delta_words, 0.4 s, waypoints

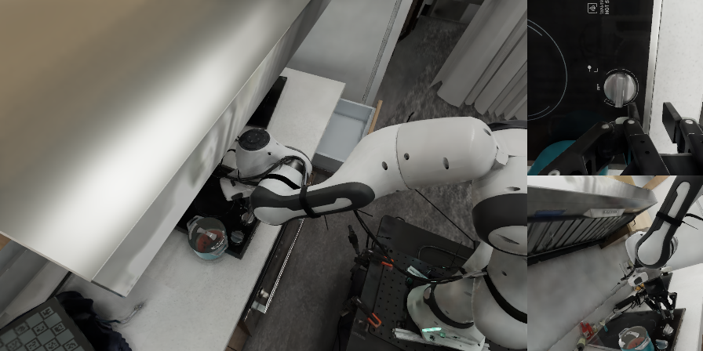R -29 793 403, -3 100 0, 92 2 -38, 29. Camera 1065, 0 83 56, 100 0 0

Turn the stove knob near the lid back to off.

R left 20 down 1 away 14 tipaway 1 tipleft 3 open 1
